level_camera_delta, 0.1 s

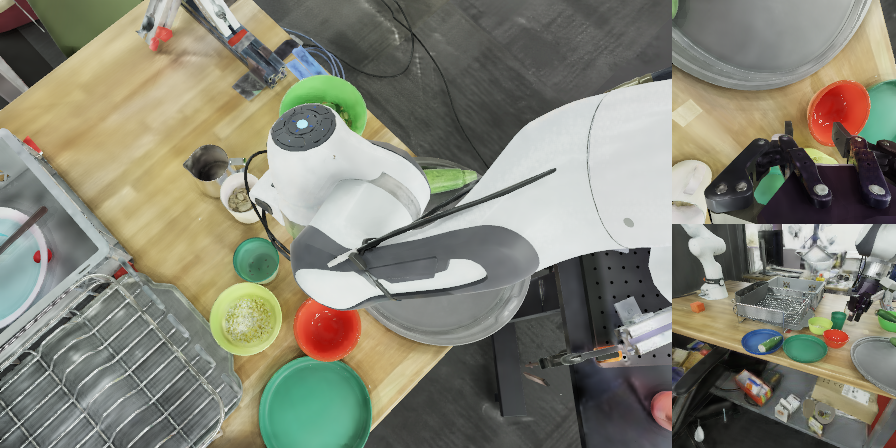R -14 829 138, 6 96 -28, 17 -29 -94, 47. Camera 945, 0 97 25, 100 0 0

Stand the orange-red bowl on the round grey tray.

R492511494497500501499
